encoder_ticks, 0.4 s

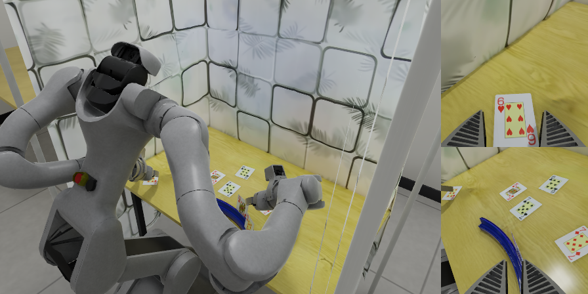R joints -121 -50 55 -139 39 -37 56, 248 -227 148, 25 66 -70, 81 -54 -23, 18. L joints 127 -5 21 -148 -7 16 44, 200 269 43, 58 43 -69, 60 -80 0, 70. Camera -457 -679 945, 63 53 -56, 64 -77 0
676,1477,2671,461,2496,1627,2688,18,3490,1990,2289,363,1970,2229,2546,70

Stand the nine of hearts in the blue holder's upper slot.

784,1397,2607,543,2615,1567,2663,19,3482,1989,2272,365,1952,2242,2531,72
